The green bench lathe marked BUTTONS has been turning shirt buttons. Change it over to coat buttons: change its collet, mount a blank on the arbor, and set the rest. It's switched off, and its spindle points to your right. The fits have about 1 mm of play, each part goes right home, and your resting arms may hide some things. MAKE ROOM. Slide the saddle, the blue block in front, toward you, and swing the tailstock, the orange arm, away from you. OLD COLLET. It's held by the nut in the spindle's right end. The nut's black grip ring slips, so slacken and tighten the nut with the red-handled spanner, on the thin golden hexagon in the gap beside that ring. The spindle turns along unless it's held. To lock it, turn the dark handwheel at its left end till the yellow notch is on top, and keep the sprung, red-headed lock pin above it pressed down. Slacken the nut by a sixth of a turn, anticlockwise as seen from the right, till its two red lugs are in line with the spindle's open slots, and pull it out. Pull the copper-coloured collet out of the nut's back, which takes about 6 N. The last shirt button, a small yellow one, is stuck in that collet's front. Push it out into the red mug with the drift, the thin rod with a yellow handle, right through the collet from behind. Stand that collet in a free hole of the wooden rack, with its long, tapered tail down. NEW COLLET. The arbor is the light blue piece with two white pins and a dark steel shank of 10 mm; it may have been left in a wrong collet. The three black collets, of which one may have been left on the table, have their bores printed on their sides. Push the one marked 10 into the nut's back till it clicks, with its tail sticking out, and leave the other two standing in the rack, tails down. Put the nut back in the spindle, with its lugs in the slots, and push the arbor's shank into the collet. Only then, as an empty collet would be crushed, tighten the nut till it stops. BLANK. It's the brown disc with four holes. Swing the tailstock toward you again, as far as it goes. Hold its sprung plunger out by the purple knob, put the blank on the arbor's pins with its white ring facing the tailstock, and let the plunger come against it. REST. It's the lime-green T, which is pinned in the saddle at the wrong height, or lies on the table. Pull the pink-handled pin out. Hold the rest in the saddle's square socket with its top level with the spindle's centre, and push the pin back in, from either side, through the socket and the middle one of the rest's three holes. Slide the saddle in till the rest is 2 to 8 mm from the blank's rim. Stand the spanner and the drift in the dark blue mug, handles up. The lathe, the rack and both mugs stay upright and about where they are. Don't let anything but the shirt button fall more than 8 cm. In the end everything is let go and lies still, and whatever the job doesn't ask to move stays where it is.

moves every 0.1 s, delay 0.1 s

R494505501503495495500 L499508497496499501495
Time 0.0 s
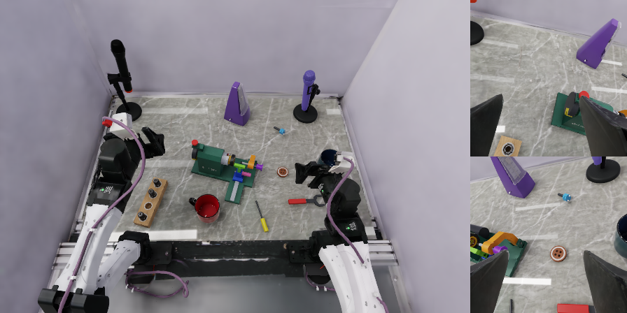C560 R566687354485517597596525511088 L433670369506522597596472500089

R488509503505490490500 L497515494493499501495
R483513504508485485492 L495529488487498502488
R479507505511482483492 L494538484482497503491
R482498505512484486494 L494536484483497503494
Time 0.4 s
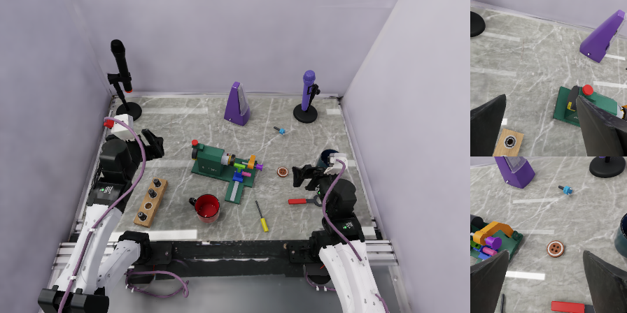C560 R564694354480520596597518517085 L432675367505529596596473503079

R482495505513484486495 L493540483481496503491
R481495505514483486495 L492544482480496503491
R483496504513485488500 L493539484482496503494
R481498504512484487495 L493543482480496503491
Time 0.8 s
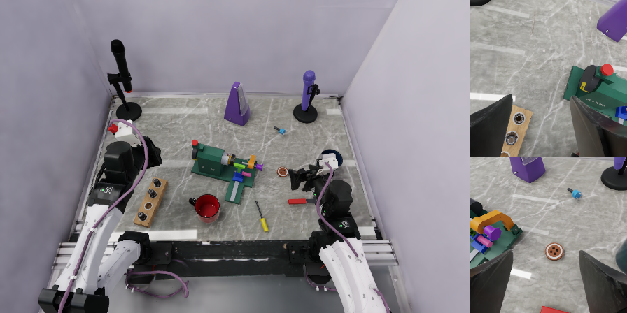C560 R560697355469517594595504531077 L430685362501544590597477510068

R480498504513483486495 L492544481479496503491
R481496504513485488500 L494539483482496503493
R481498504513484487495 L493542482481496503491
R480498504514483486495 L492543481480495503491
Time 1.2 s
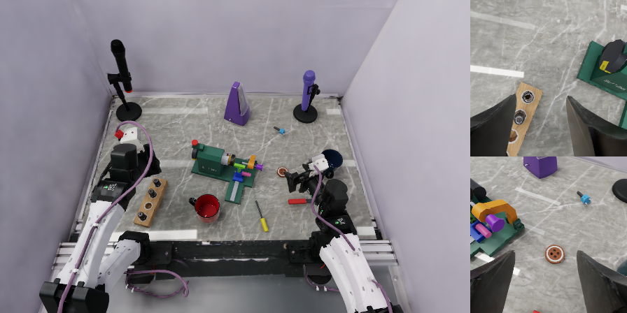C560 R556700356459517590590492543072 L429697358497560580597482516058

R483495503513485488500 L493536483482496503494
R481497503514484487495 L493539482481496503495
R480497503514483486495 L492540480480495503500
R482496502514485488500 L492535482483496503500
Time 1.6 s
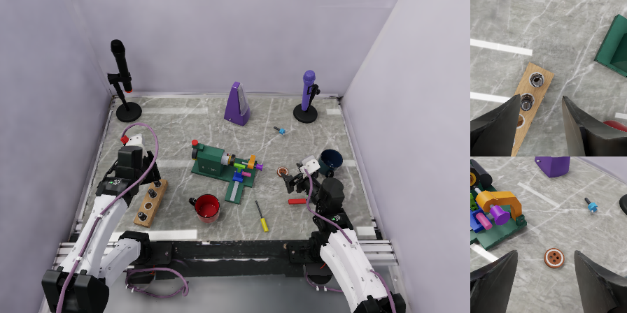C560 R552703358450517585582479553066 L427708353494573568597489522048

R481498502513484488495 L492538480481495503500
R481498502514483487495 L491539479481495504500
R482496502513485489500 L491534482483495504500
R480498503514483487500 L493522486489496503500
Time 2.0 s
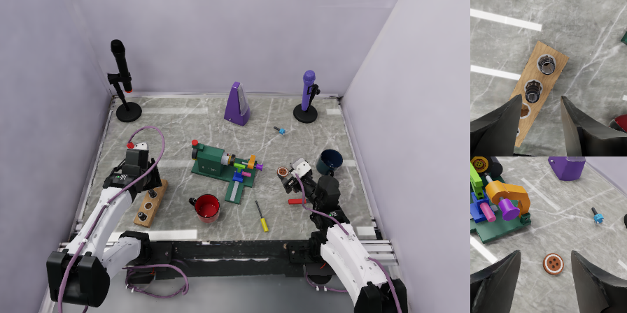C560 R548706358441519579571466561060 L426720348490584553597496525046

R479500503515481486500 L494509492495497502500
R477503503516479484494 L495502496498497501500
R476501503517478483494 L496502496
R480495501516483488500 L496502496
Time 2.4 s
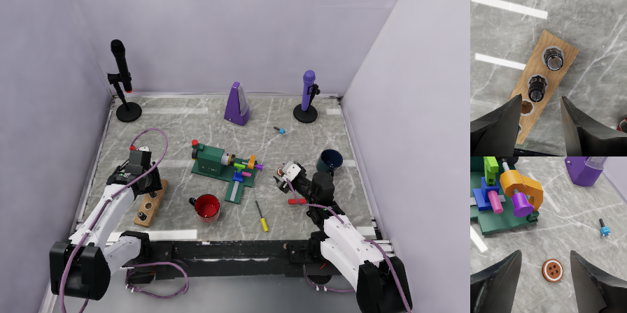C560 R543712360433525570555454570056 L425723346488587547596499526046

R481491502516484489500 L496502496
R482486504517484491500 L496502496
R482490505515485491500 L497501497
R485488505512488494500 L498501497
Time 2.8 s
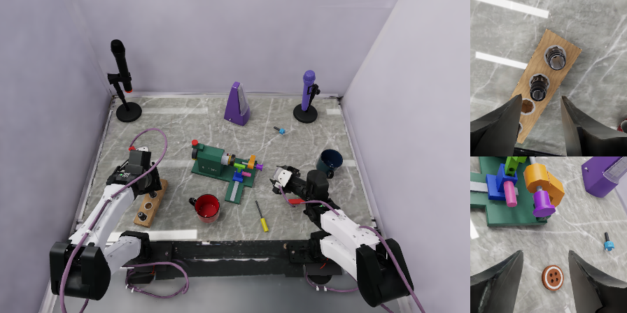C560 R539716359427530562539444573054 L425723346487588546596499528046

R485482507513489495500
R486479508513489496500
R485481508513489496500
R485485507512488495500
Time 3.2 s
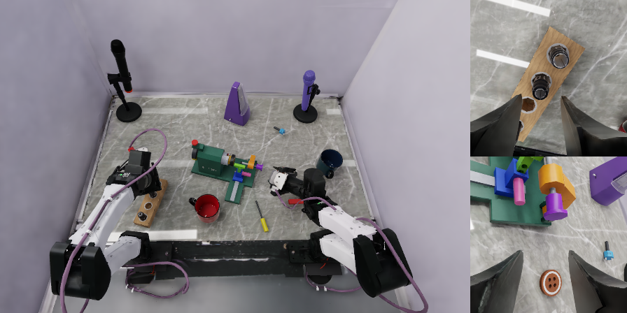C560 R537718359425533557529439573054 L424724345486588545596500529046

R484487506511488495500
R486484506510490497500
R488482505509492499500
R490482504508494501500
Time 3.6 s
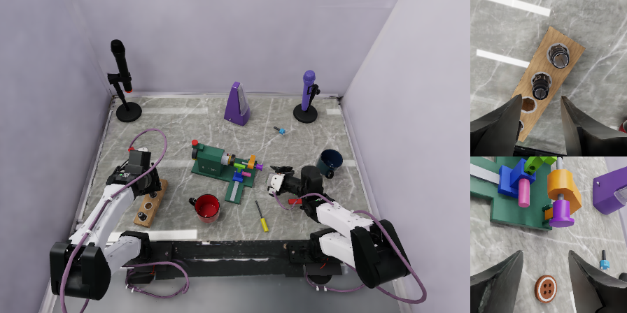C560 R535719360423535553520434572054 L424724345486588545596500529046

R491483503506495501500
R491483504506496502500
R491483504505496502500
R493485503505497502500
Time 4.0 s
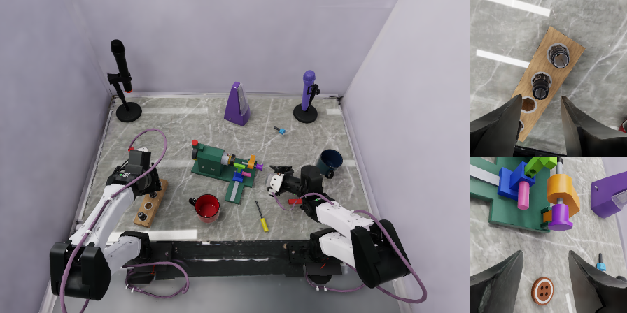C560 R534718360422534552518432571054 L424724345486588546596500529046

R496489502504498501500
R498494501
R499496501
R500497501
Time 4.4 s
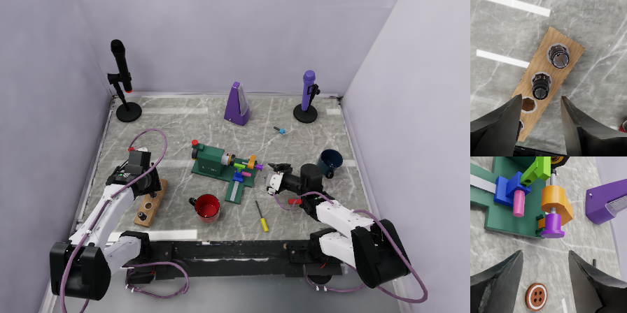C560 R533716361420532551517431570054 L424724345486588546596500529046

R500497501
R500498500
hold
hold
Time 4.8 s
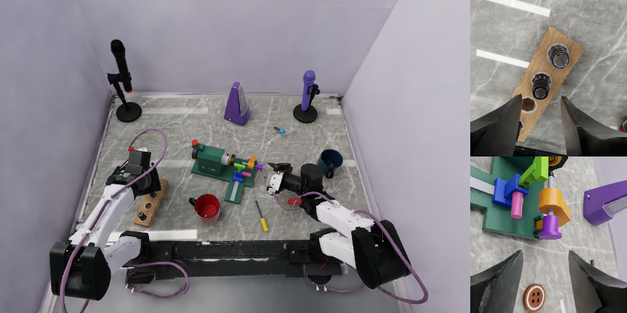C560 R533715361420531552517430569054 L424724345486588546596500529046

hold
R501502501
R501502501
R501502501
R501502500
R501502500
R501502500
R501502500
R501502500
R501502500
R501502500
R494503503502500500500 L499506501
R488505506505500499500 L499512501502499500500
R488504505505499499500 L499511501
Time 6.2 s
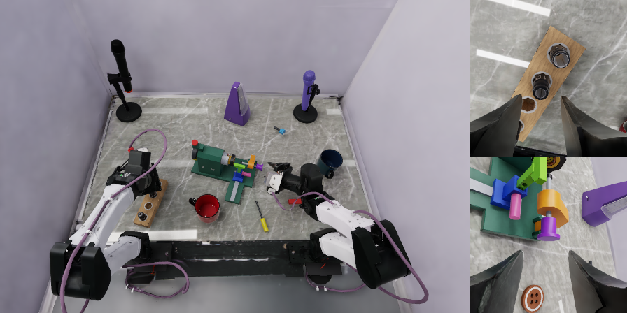C560 R532715361420531552517429568054 L424725345486588545596500529046

R489503507504500500500 L500510503
R492499509504502501500 L500506507504500500500
R490500509503501501500 L500507508504500500500
R491499508 L500506506
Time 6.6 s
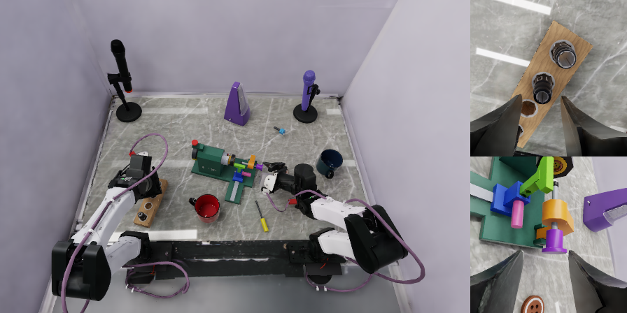C560 R528718363420531551515428567054 L424729344486588545596500529046

R495495508503501502500 L500506506
R497492506503502502500 L500506506
R498493504 L500508506
R498494503 L500509505
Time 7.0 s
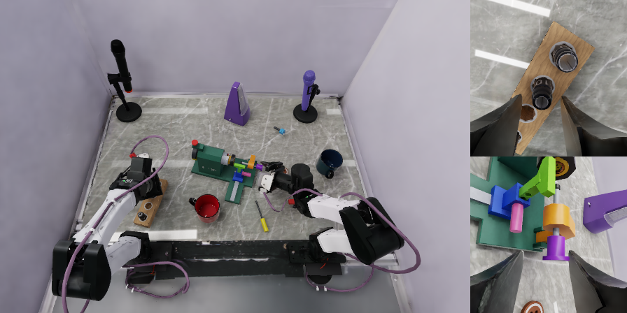C560 R527718364420531552515427566054 L424731344486588546596500529046

R499495502 L500507505
R499495502 L500504505
R499496502 L500501506
R499497501 L500500505
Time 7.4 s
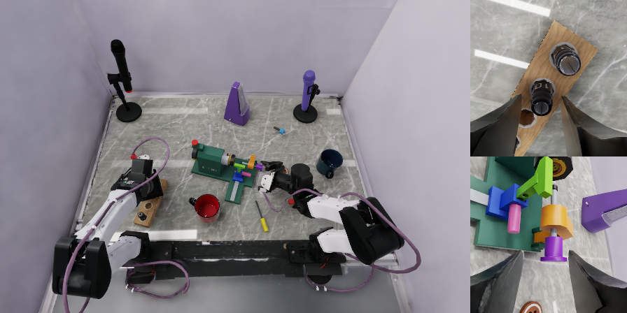C560 R527718364420530553516426566054 L424733344486588546596500530046

R499497501 L500500504
L500500503
L500500503
L500500502
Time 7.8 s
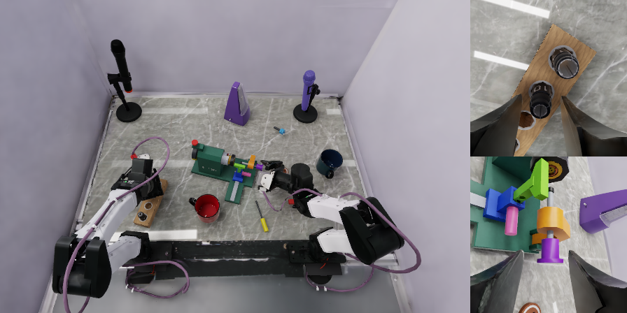C560 R526717365420529553517426565054 L424733345486587547596499530046

hold
hold
hold
hold
